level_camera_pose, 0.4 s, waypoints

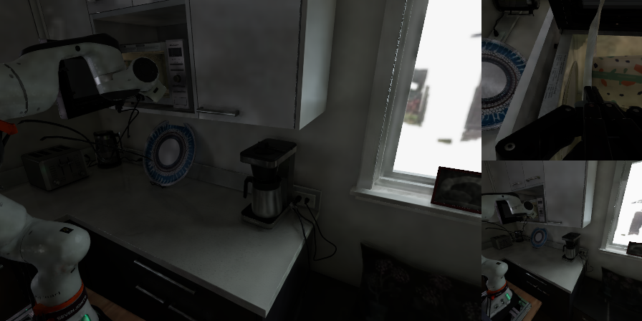R -422 87 1066, -45 20 87, -8 -98 18, 1. Camera 710, -1 36 93, 100 2 0
R394522516455520587492402518001

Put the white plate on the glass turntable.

R394522522458519589493402518000
